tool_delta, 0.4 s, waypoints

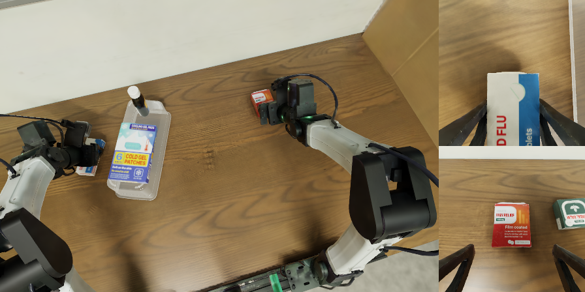R 180 684 410, -20 72 67, 96 0 28, 92. L -410 726 265, 6 88 48, 100 -1 -9, 50. Camera 766, 0 93 36, 100 0 0

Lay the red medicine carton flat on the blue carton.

R493497534501500501501 L494500509500500500499
